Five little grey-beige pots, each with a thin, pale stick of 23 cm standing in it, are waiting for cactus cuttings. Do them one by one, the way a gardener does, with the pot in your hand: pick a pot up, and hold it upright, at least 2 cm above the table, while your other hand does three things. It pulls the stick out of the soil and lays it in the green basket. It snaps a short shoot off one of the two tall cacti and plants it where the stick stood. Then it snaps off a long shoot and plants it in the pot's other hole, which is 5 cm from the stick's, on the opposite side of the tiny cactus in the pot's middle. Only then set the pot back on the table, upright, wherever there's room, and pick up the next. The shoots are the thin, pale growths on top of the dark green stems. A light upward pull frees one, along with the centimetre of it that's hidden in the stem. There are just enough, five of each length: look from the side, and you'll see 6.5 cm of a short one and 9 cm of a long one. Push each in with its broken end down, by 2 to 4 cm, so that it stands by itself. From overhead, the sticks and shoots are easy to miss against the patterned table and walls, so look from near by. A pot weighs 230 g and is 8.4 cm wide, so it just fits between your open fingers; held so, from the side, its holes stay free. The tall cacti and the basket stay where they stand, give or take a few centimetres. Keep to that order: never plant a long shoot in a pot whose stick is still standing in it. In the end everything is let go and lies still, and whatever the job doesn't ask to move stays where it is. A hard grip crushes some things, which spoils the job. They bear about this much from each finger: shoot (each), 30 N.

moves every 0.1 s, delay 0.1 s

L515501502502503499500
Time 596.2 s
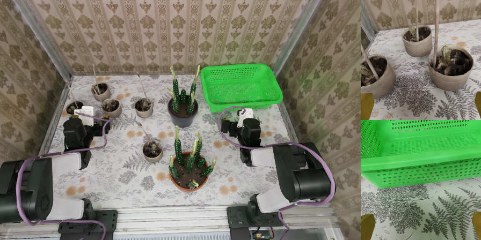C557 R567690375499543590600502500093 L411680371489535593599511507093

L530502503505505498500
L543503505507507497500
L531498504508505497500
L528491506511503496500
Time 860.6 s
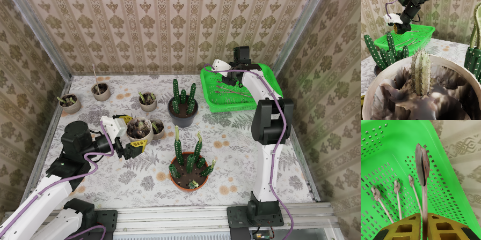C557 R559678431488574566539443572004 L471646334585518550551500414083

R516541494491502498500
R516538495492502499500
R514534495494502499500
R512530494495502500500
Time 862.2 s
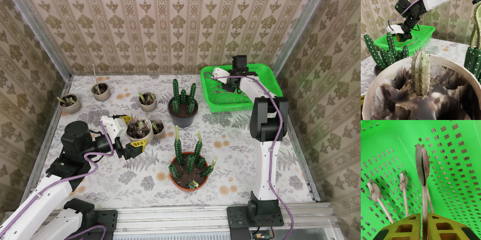C557 R562692432490576564538443573004 L471646334585518550551500414083

R508522489493502501500
R504516492495501501500
R500509494497500501500
R498504495
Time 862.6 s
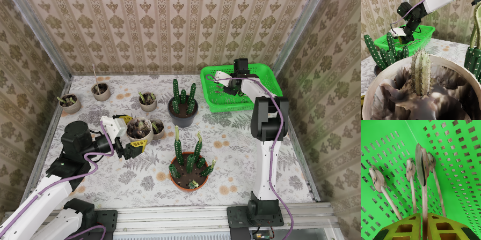C557 R565697430492579561539446575004 L471646334585518550551500414083

R498500498
R498498499
R498497500
R498497500
R498497500
R498497500
R498497500
R498497500
R499497500
R499497500
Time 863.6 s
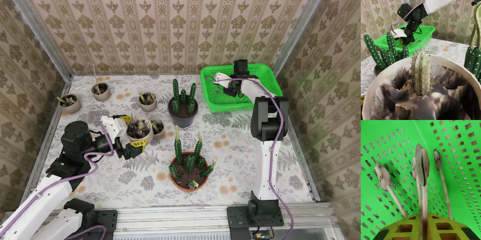C557 R565698429492580560540448576004 L471646334585518550551500414083

R499497500
R499497501
R499496501500500500518
R499497501500500500518
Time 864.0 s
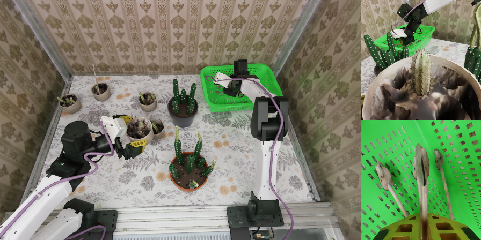C557 R565699429492580559540448576007 L471646334585518550551500414083

R499496501501500500512
R500495503
R500495503
R500495503
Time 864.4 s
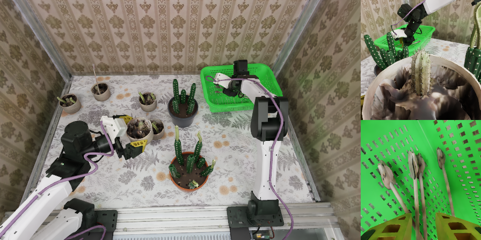C557 R565699429492581559540449576021 L471646334585518550551500414083

R500474499
R501453496
R499432491
R498416487502500501500
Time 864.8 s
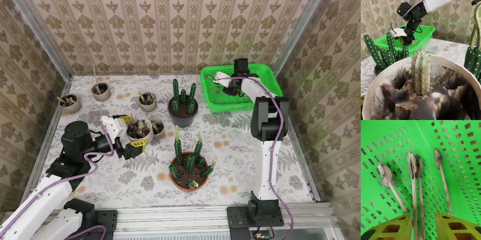C557 R565697429492581558540449577021 L471646334585518550551500414083

R498431488
R486444474500500504500
R474462457495500508500
R468473450493500510500
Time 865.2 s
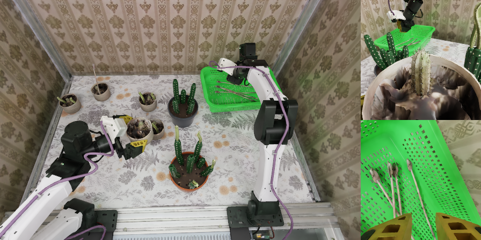C557 R565675428491578562541446573021 L471646334585518550551500414083

R463475451493499510500
R465477456495499510500
R477487468495500507500
R479490467494500507500
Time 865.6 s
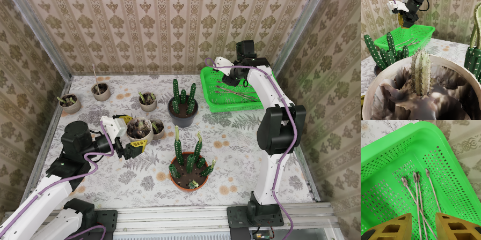C557 R554664415484579559545453576021 L471646334585518550551500414083

R478488465494500508500
R473484459494500508500
R476484465496499507500
R476482466496499507505
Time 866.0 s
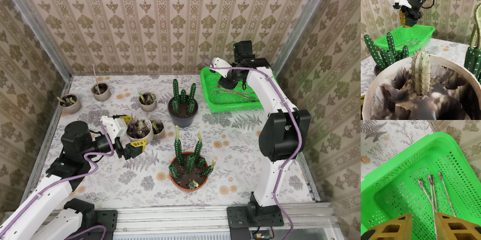C557 R548660406479580556549459577021 L471646334585518550551500414083

R477485464495499508505
R475486459493499509500
R478490464494499507500
R477487464495498508500
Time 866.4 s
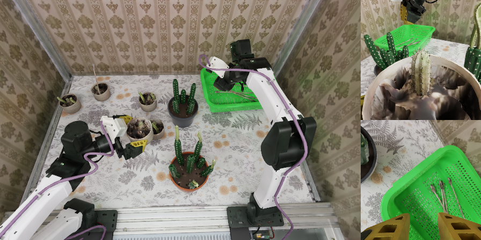C557 R543655400474580554551463578025 L471646334585518550551500414083

R477488462494498508500
R474486458493497509500
R479489465494497508500
R479489464494496509500
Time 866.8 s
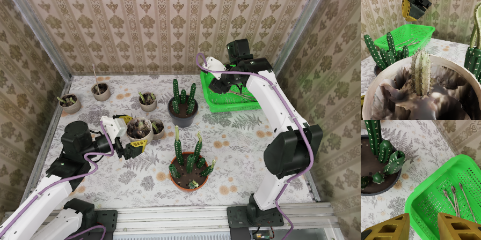C557 R535648390466579551552470580025 L471646334585518550551500414083

R479490461493495510500
R474488457492494511500
R478490463494494509500
R478488463494494509505
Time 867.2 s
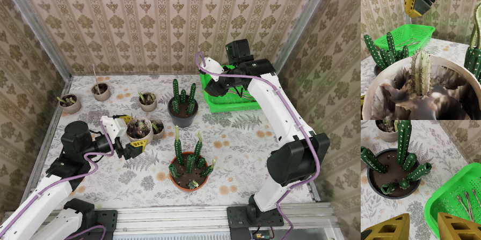C557 R530644382458577548552477582025 L471646334585518550551500414083

R478489461493494510505
R474487457492493511500
R479490463493494509500
R480489462493495510500
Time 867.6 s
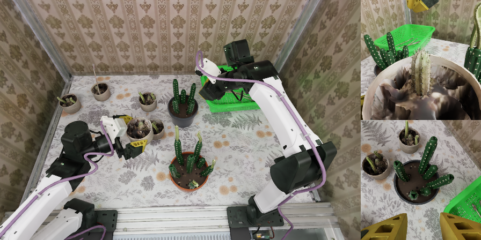C557 R523638374449575543549485586030 L471646334585518550551500414083

R479488461492495510500
R476486457491494511500
R480488464493495509500
R481487464493495509500
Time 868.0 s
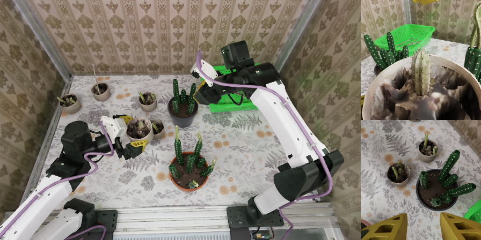C557 R516632363439571536546494589030 L471646334585518550551500414083

R480485463493495510500
R477482458492494511500
R482486465493495509500
R482487464493495509505
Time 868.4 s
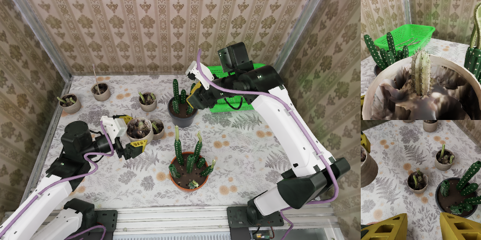C557 R509626354431566530542503591030 L471646334585518550551500414083

R481487463492495509505
R478486459491494509500
R482488465493494508500
R486495469493494505505
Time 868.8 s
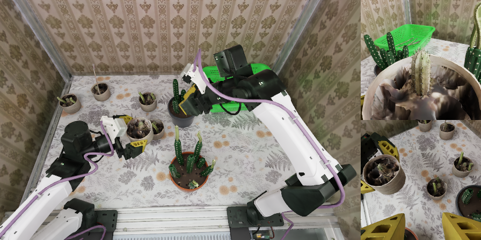C557 R504622346426562524538510592034 L471646334585518550551500414083

R488501472493494502505
R489504473494493501500
R491504475495494501500
R493504478496495501500
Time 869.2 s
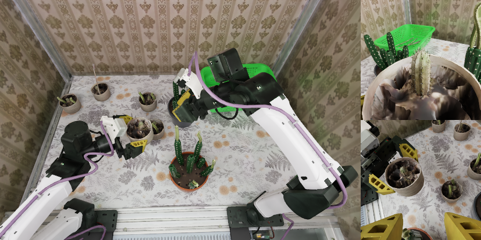C557 R499620338422561516532517593038 L471646334585518550551500414083

R495504480496495500500
R496505482496495500500
R497505483496496500500
R496505483496496500500
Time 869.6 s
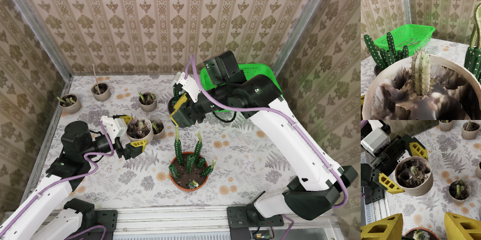C557 R497620334422561512529520594038 L471646334585518550551500414083

R496505483497495500500
R498505485497496500500
R500505488498497500500
R501505490498497500500
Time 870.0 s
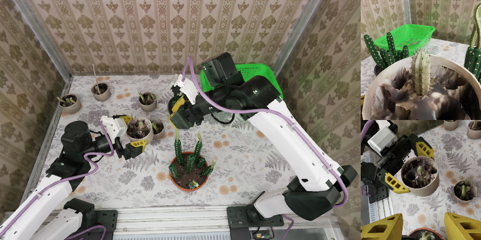C557 R496620332421561509527521594038 L471646334585518550551500414083

R501505490498497500500
R501505490498497500500
R501505491
R501503492
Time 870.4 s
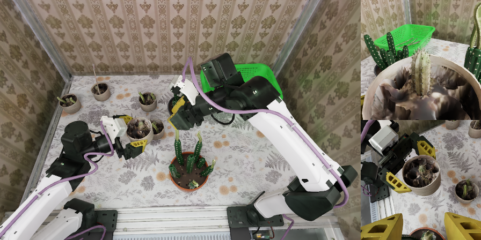C557 R496621331421561508527522594038 L471646334585518550551500414083

R500501494
R500501497
hold
hold
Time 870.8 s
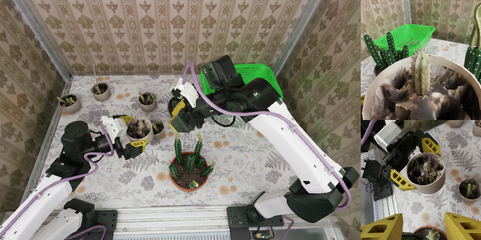C557 R496621330421561506525523594038 L471646334585518550551500414083

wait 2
R502509501502499501500
R503518502504499502500
R502514503504499502500
R499506507506500504500
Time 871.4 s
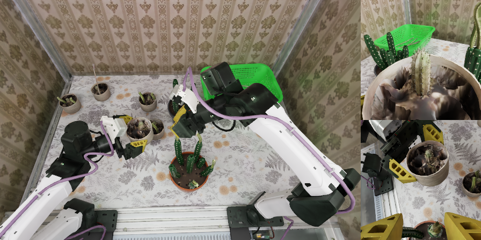C557 R497626328422563503524525594038 L471646334585518550551500414083

R497501510507500505500
R499504509506501504500
R500502510505501503500
R500500510505501503500
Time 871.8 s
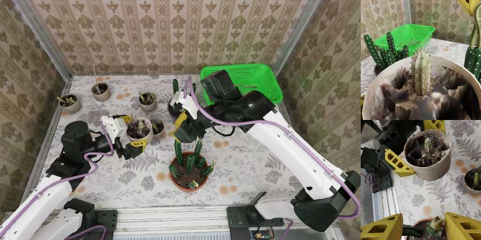C557 R498632326422563503523525594038 L471646334585518550551500414083

R500500510504502503500
R500501509504502503500
R501500509504502503500
R501500509504502503500
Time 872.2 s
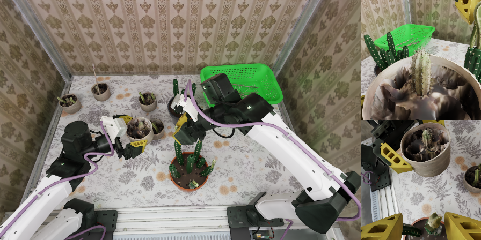C557 R499635326423564502524525594038 L471646334585518550551500414083

R500497510504502503500
R499495510504502503495
R498493510504502503495
R499493510504502503490
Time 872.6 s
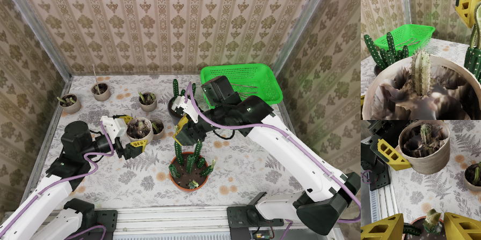C557 R499636326423564503524525594036 L471646334585518550551500414083

R499493510504502503490
R499493510504502503490
R499494508503501503490
R499496505502501502490
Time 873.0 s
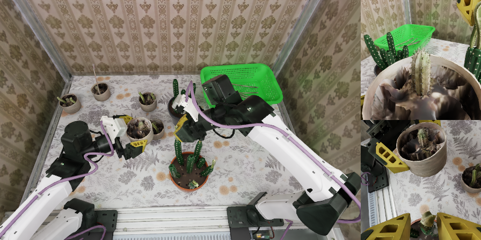C557 R499635328422562505525524594021 L471646334585518550551500414083

R499497503501500501490
R499498501501500501493
hold
hold
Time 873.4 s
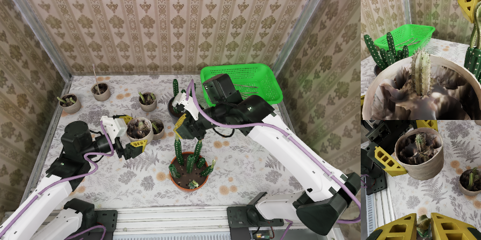C557 R499635329421561506525523594012 L471646334585518550551500414083

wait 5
R500495500
R500491500
R500484500
R500477500
R500471500
R500475499
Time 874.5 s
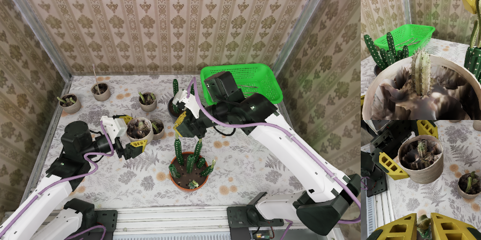C557 R499632329420560507524521595011 L471646334585518550551500414083

R497483500495499496500
R493487502493499495500
R481494508495497496500
R471502511497496497500
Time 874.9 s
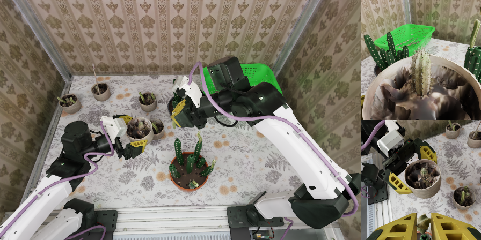C557 R496618331417555510523517596011 L471646334585518550551500414083

R468508511498495497500
R463508514500495499500
R460502518504495501500
R461498519506496503500
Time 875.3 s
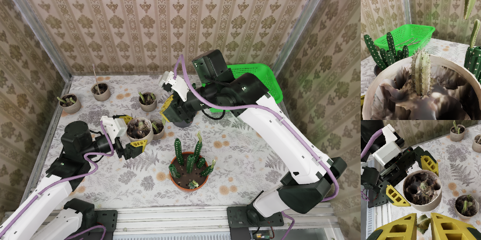C557 R488619335417556506518517597011 L471646334585518550551500414083

R461498519506496503500
R465501518506497502500
R467501517505497502500
R471504515505498501500
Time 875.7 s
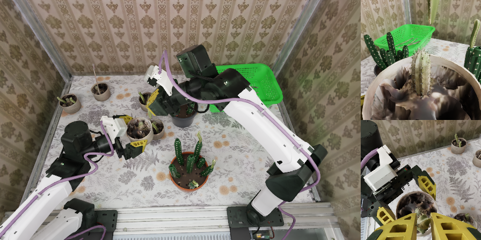C557 R478618339415552505514514598011 L471646334585518550551500414083

R478504512504498500500
R484508508503499499500
R488511506
R489515505
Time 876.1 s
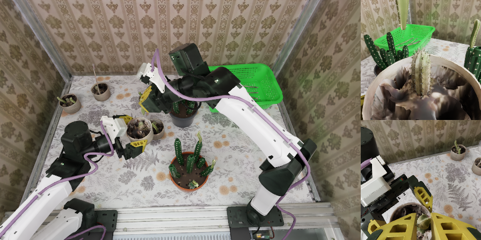C557 R473617341413549505512511599011 L471646334585518550551500414083

R490520504
R491524504500500497500
R492523503500500497500
R493518502
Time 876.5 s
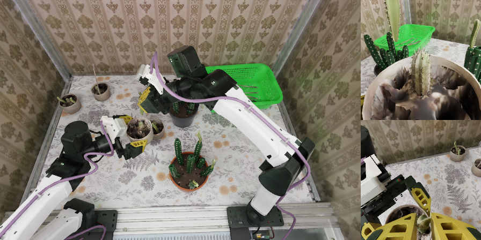C557 R472621342413549505511510599011 L471646334585518550551500414083

R494511501
R495507500
R495506499
R496507498
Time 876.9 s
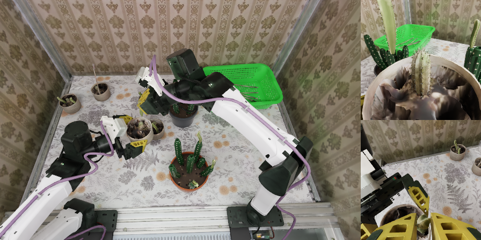C557 R471622343413549505511510599011 L471646334585518550551500414083

R497507499
R499507502
R500506503
R500505503
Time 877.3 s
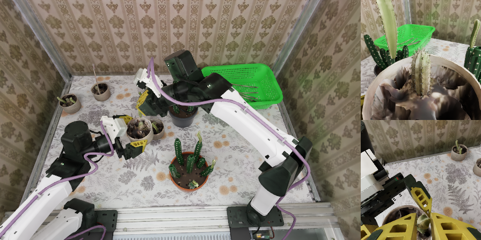C557 R470623342413549505511509599011 L471646334585518550551500414083

R500505502
R499504501
R499504500
R499504500
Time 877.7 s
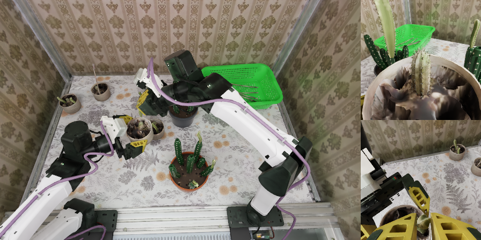C557 R470623343413550506512508599011 L471646334585518550551500414083

R499504500
R499504500
R500503500
R500502500
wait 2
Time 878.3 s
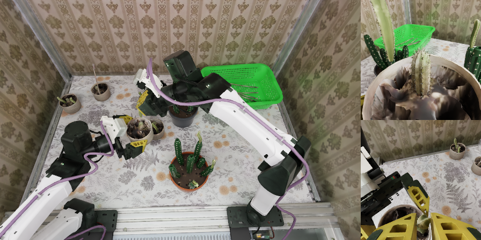C557 R470624343414550506512509599011 L471646334585518550551500414083

hold
hold
hold
hold
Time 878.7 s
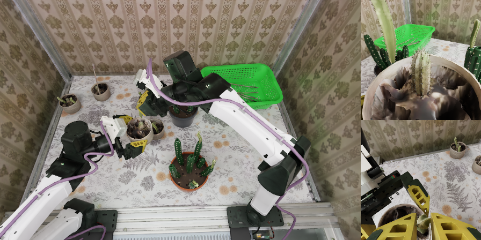C557 R470624343414551505512509599011 L471646334585518550551500414083

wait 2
R499502496500499500500
R498505492499498499500
R497506492
R498509494498498498500
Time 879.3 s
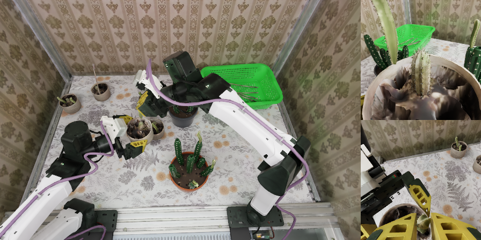C557 R470625342414551505511509599011 L471646334585518550551500414083

R500512498498499498500
R501515500497500497500
R501517501497500497500
R500519502496500497500
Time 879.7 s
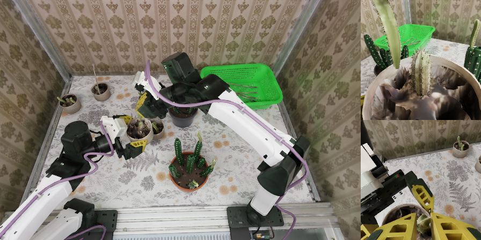C557 R469625341414552504510510599011 L471646334585518550551500414083

R501519502496500497500
R501516502497500497500
R502512501
R502510500
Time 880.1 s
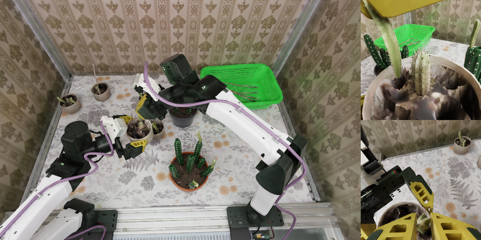C557 R469628342415553503511511599011 L471646334585518550551500414083

R502509500
R502508500
R502508501
R502508500
R501506500
